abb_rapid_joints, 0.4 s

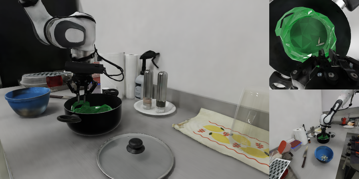R joints -18 29 20 -122 -10 145 -52, 555 42 114, -8 7 -99, -87 49 10, 20. Camera 239 -596 368, 68 68 -29, 71 -70 2
MoveAbsJ [-17.8,28.8,20.0,-121.5,-9.9,144.6,-51.7], vmax, fine, tool0;
g_MoveTo 20.2;

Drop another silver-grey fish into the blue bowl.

MoveAbsJ [-17.3,31.4,18.4,-118.9,-11.9,143.7,-52.4], vmax, fine, tool0;
g_MoveTo 19.8;
